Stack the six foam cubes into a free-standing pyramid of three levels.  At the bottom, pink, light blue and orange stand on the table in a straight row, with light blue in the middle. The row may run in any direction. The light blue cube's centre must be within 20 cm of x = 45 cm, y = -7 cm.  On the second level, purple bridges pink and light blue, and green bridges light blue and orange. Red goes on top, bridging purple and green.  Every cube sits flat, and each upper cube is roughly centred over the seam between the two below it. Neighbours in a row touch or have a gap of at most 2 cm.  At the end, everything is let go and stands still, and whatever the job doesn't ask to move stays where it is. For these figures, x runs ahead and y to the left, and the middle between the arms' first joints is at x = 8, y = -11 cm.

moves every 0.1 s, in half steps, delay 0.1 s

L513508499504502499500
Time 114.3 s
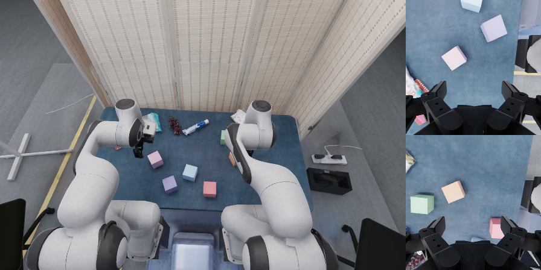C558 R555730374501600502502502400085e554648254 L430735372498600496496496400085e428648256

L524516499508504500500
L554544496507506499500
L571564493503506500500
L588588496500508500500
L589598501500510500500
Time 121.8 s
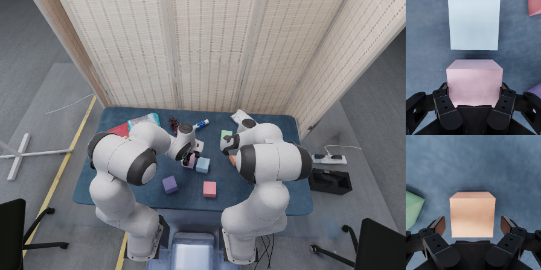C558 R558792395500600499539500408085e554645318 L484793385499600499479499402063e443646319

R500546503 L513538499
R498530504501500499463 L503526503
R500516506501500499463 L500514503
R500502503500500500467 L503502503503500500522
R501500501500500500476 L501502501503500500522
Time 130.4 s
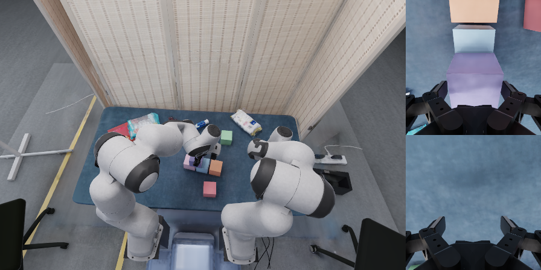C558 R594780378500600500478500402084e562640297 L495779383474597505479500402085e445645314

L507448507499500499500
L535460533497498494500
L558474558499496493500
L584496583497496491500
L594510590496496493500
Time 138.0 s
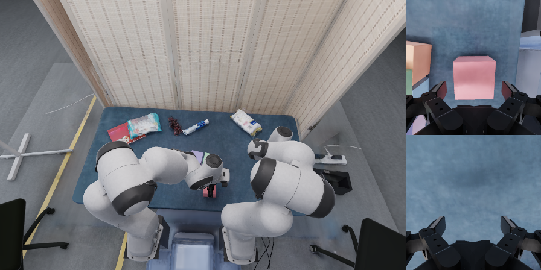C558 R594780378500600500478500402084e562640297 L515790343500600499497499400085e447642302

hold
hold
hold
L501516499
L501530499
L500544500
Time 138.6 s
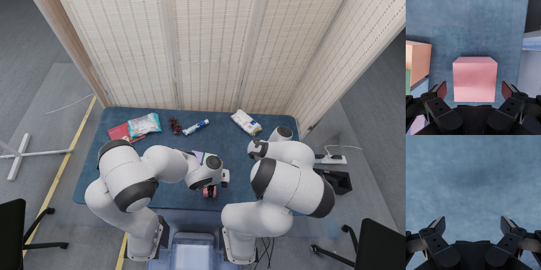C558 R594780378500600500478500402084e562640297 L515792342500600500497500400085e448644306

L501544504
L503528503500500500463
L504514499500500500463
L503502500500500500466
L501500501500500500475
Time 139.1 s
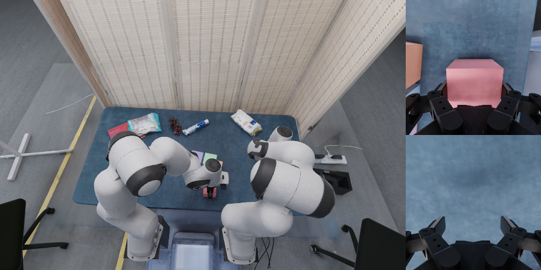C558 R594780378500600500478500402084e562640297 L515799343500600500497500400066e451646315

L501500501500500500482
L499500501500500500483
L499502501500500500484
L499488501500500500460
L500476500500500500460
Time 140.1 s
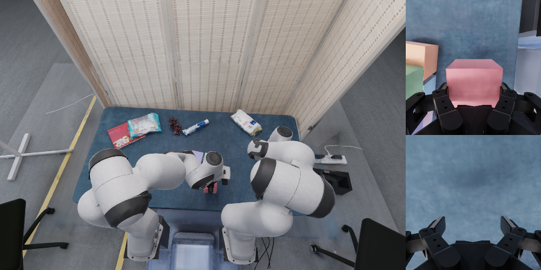C558 R594780378500600500478500402084e562640297 L515776345500600501493501400064e443641292

L489382544499508501490
L481412570497508500490
L474436586497510500490
L469474604500510500490
L472496607499510501490
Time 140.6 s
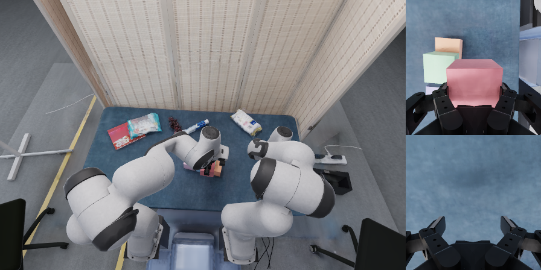C558 R594780378500600500478500402084e562640297 L509755364500600501485501401064e437641284

L481510587499508501490
L485506575500508500490
L492498544501506499490
L494496525500504500490
L498498510
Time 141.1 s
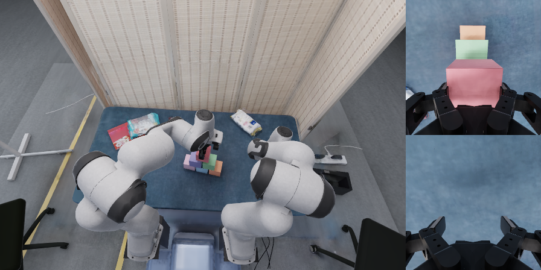C558 R594780378500600500478500402084e562640297 L505756380500600500479500402064e440640295

L500500506
L500500500
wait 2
L500512500
L500524500
L501536501
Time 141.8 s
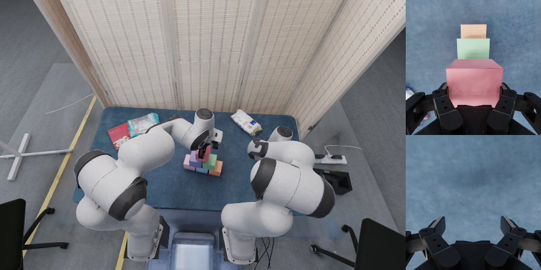C558 R594780378500600500478500402084e562640297 L505758381500600499478499402064e440641297

L501538501
L501524501
L501512501
L501504501501500501521
L500504500501500501521
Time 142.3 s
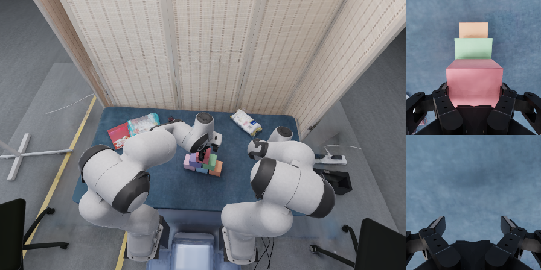C558 R594780378500600500478500402084e562640297 L505763381499600500478500402065e441641300

L500488500500500500520
L501470501501500499515
L497448489500500500506
L494440476
L485446432
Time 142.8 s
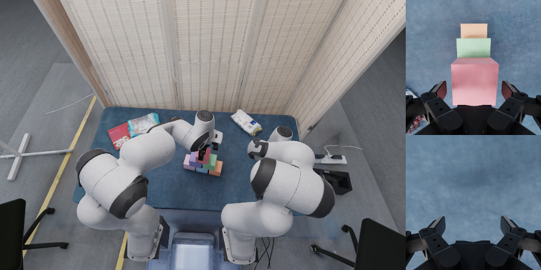C558 R594780378500600500478500402084e562640297 L505755379499600500478500402085e438641292

L477456400
L474472389
L480480409
L487492443
L491498464
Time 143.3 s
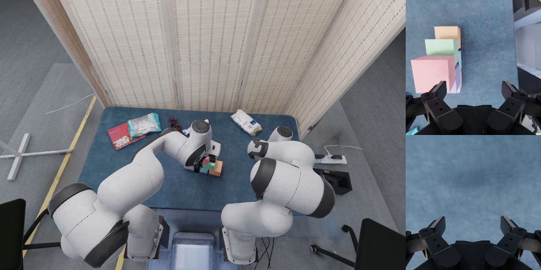C558 R594780378500600500478500402084e562640297 L500748357499600500478500402085e431642271

L498498486
L500500494
hold
hold
hold
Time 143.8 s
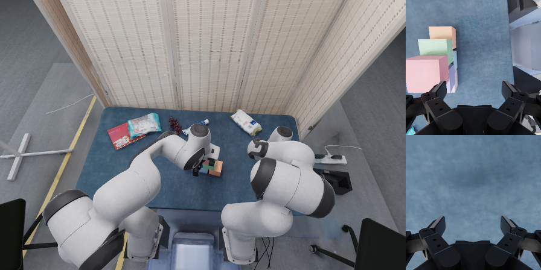C558 R594780378500600500478500402084e562640297 L499748355499600500478500402085e429643267

hold
hold
hold
hold
hold
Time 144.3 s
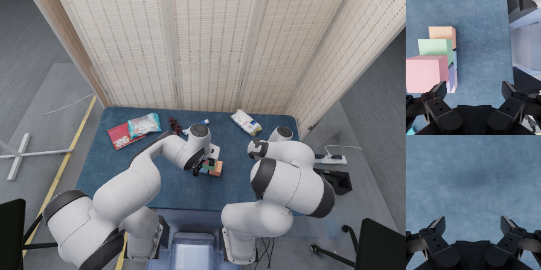C558 R594780378500600500478500402084e562640297 L499748355499600500478500402085e429643267

hold
hold
hold
hold
hold
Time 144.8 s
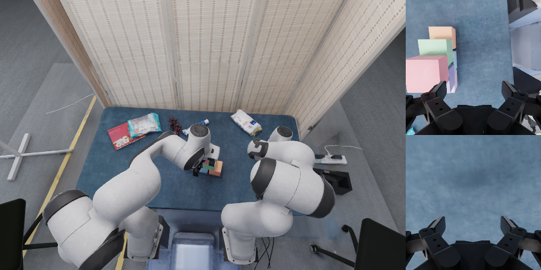C558 R594780378500600500478500402084e562640297 L500748355499600500478500402085e429643267

done
